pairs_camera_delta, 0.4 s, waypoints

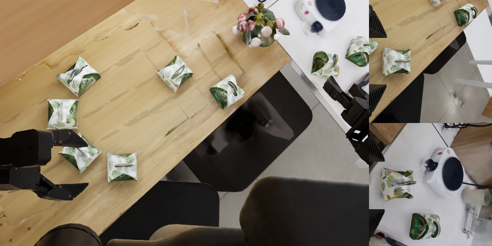R 431 -107 921, 0 -60 80, 94 27 21, 71. L -200 82 650, 45 12 88, 6 98 -17, 69. Camera 841, 27 -18 -95

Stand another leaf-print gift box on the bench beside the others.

R: position x=-2 y=-48 z=+67 rotation rx=+0.3 ry=-0.1 rz=-1.0 grip=-1 | L: position x=+0 y=+0 z=+0 rotation rx=+0.1 ry=+0.0 rz=+0.0 grip=+1
